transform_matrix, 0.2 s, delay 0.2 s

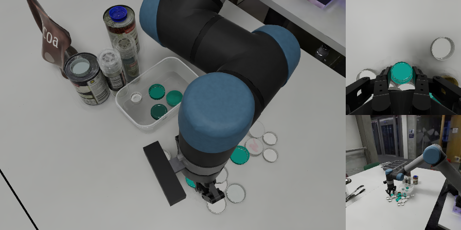R 691 230 24, 1 0 -100, -26 -97 0, 36. Camera 808 298 547, -30 -34 -89, -74 67 -1
matrix: 0.967 -0.255 0.006 0.691 -0.255 -0.967 -0.003 0.230 0.006 0.002 -1.000 0.024; gripper: 0.036

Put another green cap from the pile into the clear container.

matrix: 0.967 -0.255 0.005 0.689 -0.255 -0.967 0.000 0.230 0.005 -0.002 -1.000 0.101; gripper: 0.000
